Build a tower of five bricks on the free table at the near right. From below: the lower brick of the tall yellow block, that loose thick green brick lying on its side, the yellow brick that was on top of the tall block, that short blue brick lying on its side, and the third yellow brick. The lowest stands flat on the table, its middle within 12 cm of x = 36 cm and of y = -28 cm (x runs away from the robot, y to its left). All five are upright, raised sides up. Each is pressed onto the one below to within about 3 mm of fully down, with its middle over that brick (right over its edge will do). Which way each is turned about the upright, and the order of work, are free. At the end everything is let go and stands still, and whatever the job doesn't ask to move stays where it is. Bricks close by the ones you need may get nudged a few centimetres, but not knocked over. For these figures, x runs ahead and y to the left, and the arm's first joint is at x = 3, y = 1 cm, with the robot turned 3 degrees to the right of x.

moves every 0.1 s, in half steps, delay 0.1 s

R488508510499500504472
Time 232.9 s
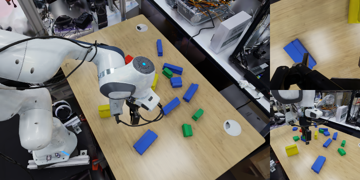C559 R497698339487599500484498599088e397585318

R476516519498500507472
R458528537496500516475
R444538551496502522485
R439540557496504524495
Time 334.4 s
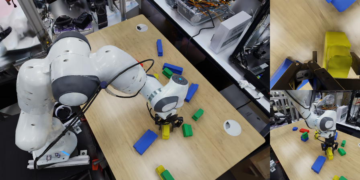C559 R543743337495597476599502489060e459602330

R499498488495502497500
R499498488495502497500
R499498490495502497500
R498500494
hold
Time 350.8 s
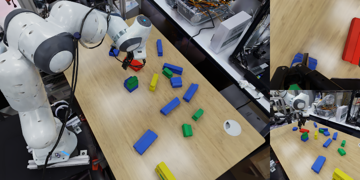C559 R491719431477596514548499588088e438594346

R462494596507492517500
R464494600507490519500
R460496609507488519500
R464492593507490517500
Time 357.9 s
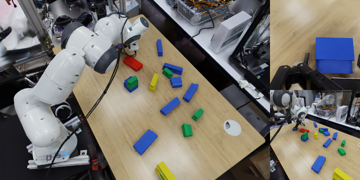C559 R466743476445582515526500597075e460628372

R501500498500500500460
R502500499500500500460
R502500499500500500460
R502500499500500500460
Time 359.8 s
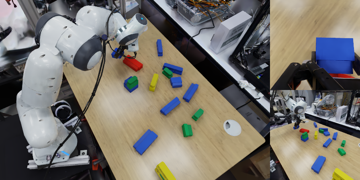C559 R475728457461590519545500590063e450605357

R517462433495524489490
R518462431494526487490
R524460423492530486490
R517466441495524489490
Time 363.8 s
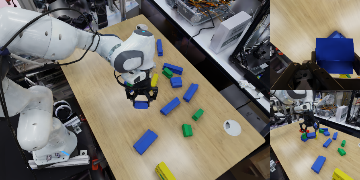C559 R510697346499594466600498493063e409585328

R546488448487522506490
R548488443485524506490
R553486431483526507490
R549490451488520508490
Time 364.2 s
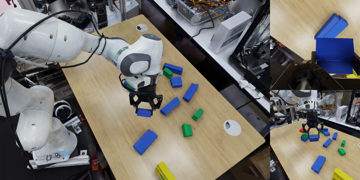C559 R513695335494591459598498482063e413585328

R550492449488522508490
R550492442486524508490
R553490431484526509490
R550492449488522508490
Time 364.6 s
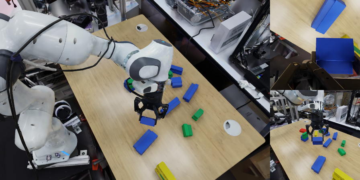C559 R516694324487588454596498471063e419585328

R551494446488522510490
R552496440486524510490
R555494429484526511490
R551498446488520510490
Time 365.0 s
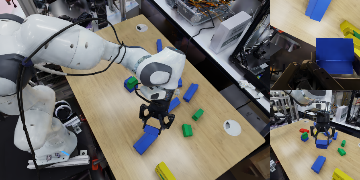C559 R519692315480584450592499461063e425586327

R553500444488522510490
R554500439487524512490
R557498428485528513490
R559498421483532515490
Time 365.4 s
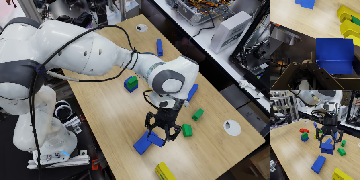C559 R523691302470579447586499450063e435589326

R562502418483534515490
R559504429485532514490
R562508431484534517490
R561508429481538522490
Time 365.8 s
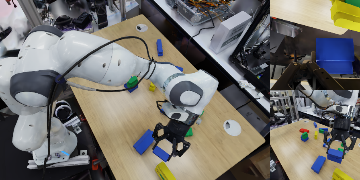C559 R527690289457573447577499436063e447595323

R554508449486530518490
R555514451486532518490
R554518454487534520490
R547514468490526515490
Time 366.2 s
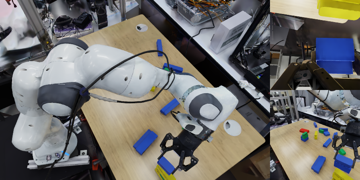C559 R530690279442564449566499425063e460603321

R545524477491522513490
R541532484493520512490
R534540495496514509490
R530546502500510506490
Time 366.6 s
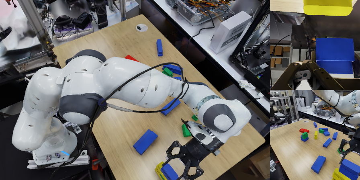C559 R533692274434558452558499419063e469611320

R526544509501506504490
R520538513503506503490
R519532515
R517530516
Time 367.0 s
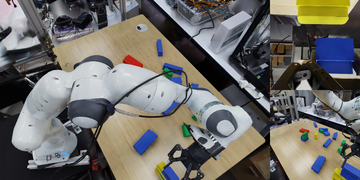C559 R534697273433557452557499418063e472615319

R517530516
R515528517
R517530516
R517532516
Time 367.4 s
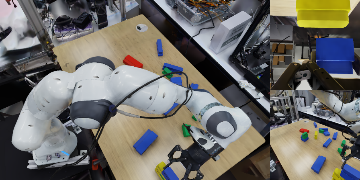C559 R534699273432556452557499418063e473616319

R517528516e519524509
R519526515e517522510
R519522515
R521520517
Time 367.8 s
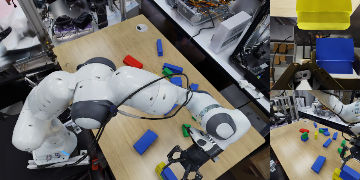C559 R534700273431556453556499417063e474617319

R524520518
R524520518
R521516515
R515512508
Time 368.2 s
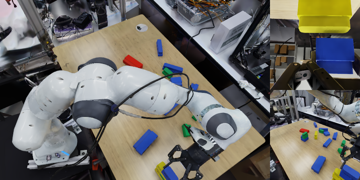C559 R535701275432557454555499417063e474618320

R509506502
hold
R499496496
R496494499
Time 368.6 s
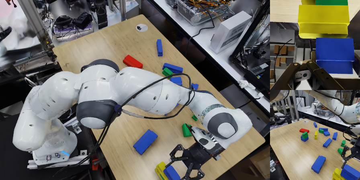C559 R537703275432557454556500417063e476620321

R494494502
R494496502
R494496502
R494496502
R494496502
R494496502
R494496502
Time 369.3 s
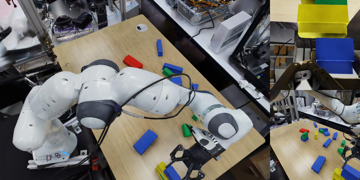C559 R537703275432557455556500417063e476620321

R496498501
R496498501
R494502502
R494508502498498501490
R492512502
R492516502
R494520502
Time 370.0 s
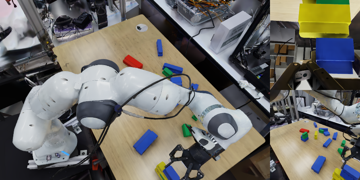C559 R536703275431556455556501417063e476620321

R498522501
R502524499
R504526499
R506530498
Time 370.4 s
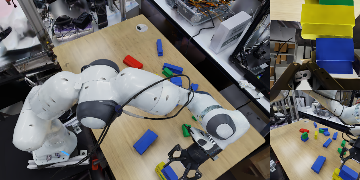C559 R535705276430556455556502417063e476620321

R506534498
R508536498
R508536498
R508540498
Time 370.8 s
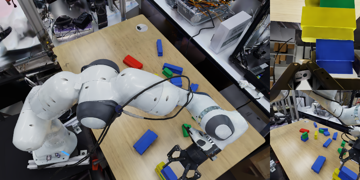C559 R535706276431556454556503417063e476620321

R506546500
R506548500e511516511
R506548500e511516511
R506548500
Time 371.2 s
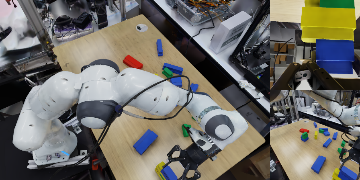C559 R535706276431556454556502417063e476620321

R506546500
R506546500
R506546500
R506546500
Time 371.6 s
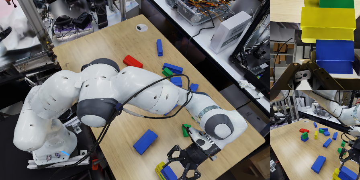C559 R535706276431555454556501417063e476620322

R506546500
R506546500
R506546500
R506546500
R506546500
R506546500
R506546500
R500500500500500500490
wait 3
R500490500
R500482500
R500458500
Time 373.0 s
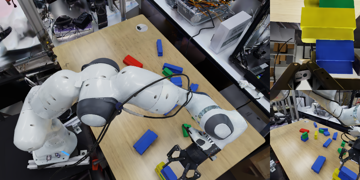C559 R534706276431555454556501417063e476620322

R502434499
R504420499
R508414500
R510440497499498498490
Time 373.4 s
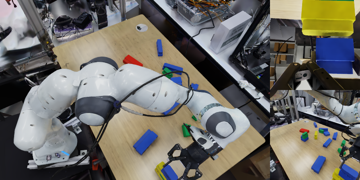C559 R535701276431556454556501417063e475619322

R510466497
R505494496
R503508497
R503514497
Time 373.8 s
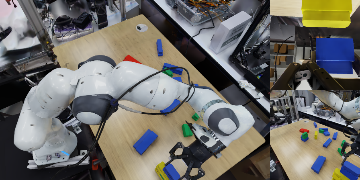C559 R536697276432557454556501417063e474617322

R503518497
R505520496
R507520496
R507518496
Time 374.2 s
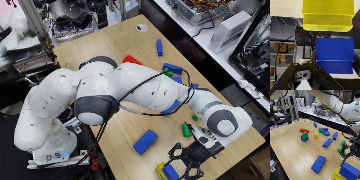C559 R535700276431556454556502417063e475618322

R507516496
R507514496
R507508496
R507504496
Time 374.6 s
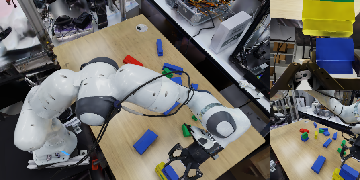C559 R535702276431556454557503418063e475619322

R507502496
R507500496
R505500496
R505498496
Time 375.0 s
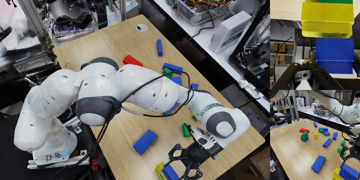C559 R536703276431556454557502418063e475619322

R503498497
R503498497
R503498497
R503498497
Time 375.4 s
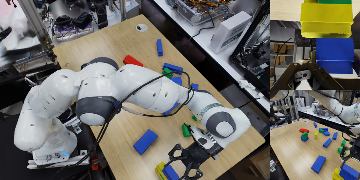C559 R536703276431556454556501417063e475619322

R503498497
R503498497
R501498498
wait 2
R502506499
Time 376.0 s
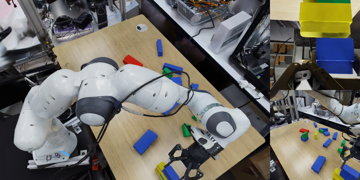C559 R536703275432556453557500418063e476620322

R504512499500502500490
R504516499
R504520499
R502522499
R502522499
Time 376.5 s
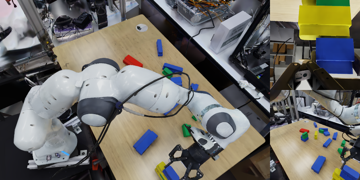C559 R536704275431556453557500418063e476621322

R500522500
R500522500
R500518500
R500514500
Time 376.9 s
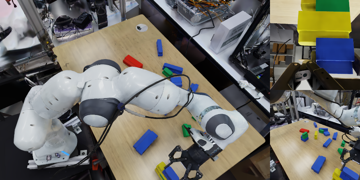C559 R536707275431555453557500418063e477622322

R498508501
R498506501
hold
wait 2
R499504502
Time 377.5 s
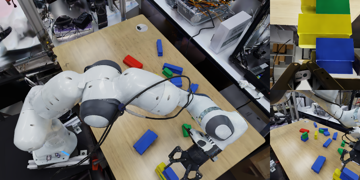C559 R536708275431555453557500418063e477622322

R499502504
R499502504
R499502504
hold
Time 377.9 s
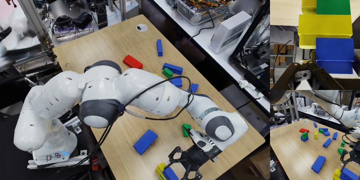C559 R536709275431556454556500417063e477622322

hold
R501504502
R501510502
R500516500
R498520501
R498520501
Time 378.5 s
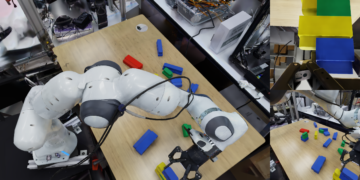C559 R536709275431556454556500417063e478623322

R499520502
R498516501
R498512501
R498512501
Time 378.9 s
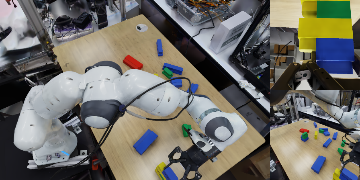C559 R536710275431556454556500417063e478623322

R498512501
R498512501
R498512501
R498512501
R498512501
R498512501
R498512501
R498512501
R498512501
R500506500500500500522
R502502499500500500522
R502502499500500500522
R499496498498500501514
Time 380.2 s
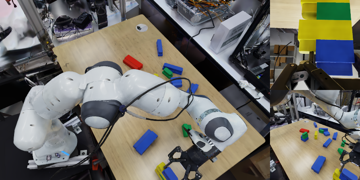C559 R537712275431556454556500417080e478623322

R499474498498500501505
R499452498
R501416502
R497384505
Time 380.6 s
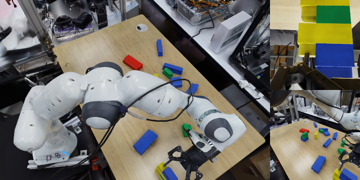C559 R537712275432556454556500417085e478623322

R491376527503496497500
R489384551507492494500
R484418575510488491500
R474450592512486490500
